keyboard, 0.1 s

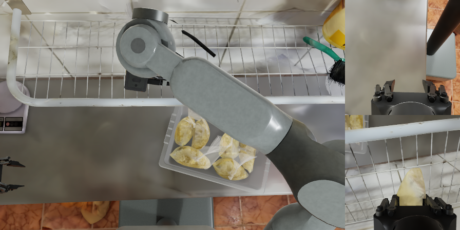R -86 668 371, -15 88 46, -98 -19 4, 42. L -478 945 69, 42 91 -1, 12 -6 -99, 63. Camera 1158, 2 96 28, 100 -2 0

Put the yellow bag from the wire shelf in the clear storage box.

R> d12 r6 s25 i1 q1 j1 x42
